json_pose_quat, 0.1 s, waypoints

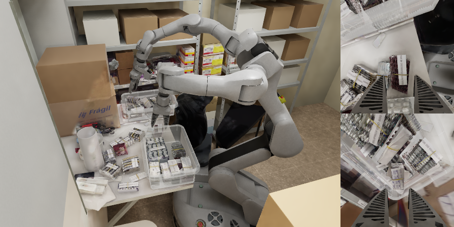R 671 -341 176, 34 -10 -94, 28 96 0, 55. L 442 -90 70, 16 -5 -99, -98 -14 -15, 73. Camera 219 1010 932, 11 -82 -56, -99 -14 0
{"right": {"position": [0.671, -0.341, 0.176], "rotation": [0.178, 0.137, 0.974, -0.026], "gripper": 0.055}, "left": {"position": [0.442, -0.090, 0.070], "rotation": [0.033, -0.750, 0.657, -0.076], "gripper": 0.073}}

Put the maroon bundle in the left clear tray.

{"right": {"rotation": [0.175, 0.136, 0.975, -0.029], "gripper": 0.056}, "left": {"position": [0.442, -0.092, 0.063], "rotation": [0.033, -0.749, 0.657, -0.075]}}
